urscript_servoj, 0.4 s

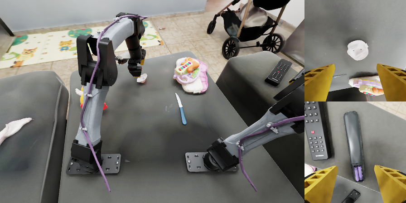R joints -62 99 101 -73 -5 -10, 189 -559 216, 22 -23 -95, -78 -62 -3, 78. L joints -18 137 132 -82 8 -99, 445 63 100, 1 -14 -99, 99 -15 3, 89. Camera -102 14 570, 58 -2 -81, -2 -100 1
servoj([-1.0823, 1.7340, 1.7569, -1.2780, -0.0797, -0.1660]) # right
rq_move(41) # right
servoj([-0.3100, 2.3876, 2.3007, -1.4319, 0.1352, -1.7342]) # left
rq_move(12) # left

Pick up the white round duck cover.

servoj([-1.0572, 1.5817, 1.7219, -1.3852, -0.0146, -0.0205]) # right
rq_move(15) # right
servoj([-0.3170, 2.4311, 2.3139, -1.3994, 0.1058, -1.7215]) # left
rq_move(13) # left
